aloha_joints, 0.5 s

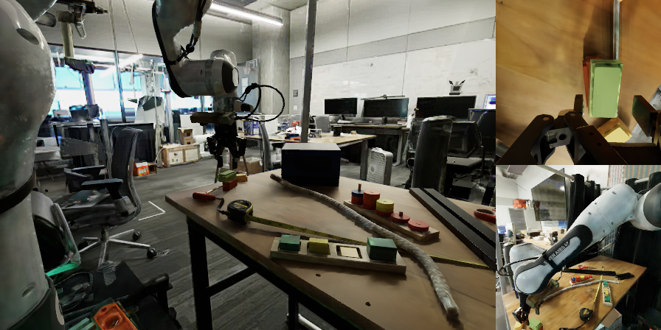R joints 22 30 14 -101 -9 131 20, 547 379 79, 1 0 -100, -35 94 0, 48. Camera 62 -300 259, 63 75 -21, 76 -65 -2
[0.390, 0.518, 0.245, -1.760, -0.151, 2.280, 0.346, 0.59]

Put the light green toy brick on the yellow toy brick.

[0.393, 0.528, 0.243, -1.742, -0.144, 2.259, 0.349, 0.59]
